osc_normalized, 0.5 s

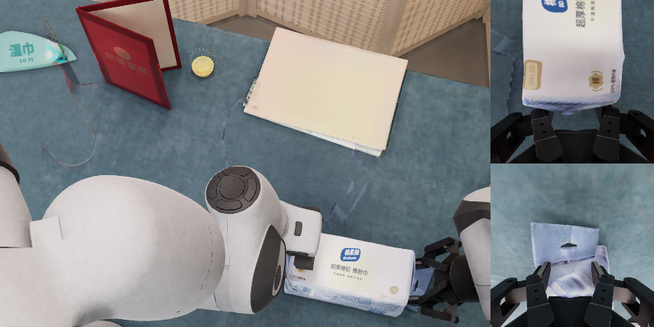R 249 -259 62, -2 49 -87, -100 -4 0, 50. L 241 -27 66, 1 -25 -97, -100 -4 0, 50. Camera 21 -9 1005, 37 9 -92, 22 -97 0

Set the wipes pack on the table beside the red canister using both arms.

[0.004, -0.074, 0.021, 0.000, 0.000, 0.000, -0.17, -0.004, 0.076, 0.015, 0.000, 0.000, 0.000, -0.18]
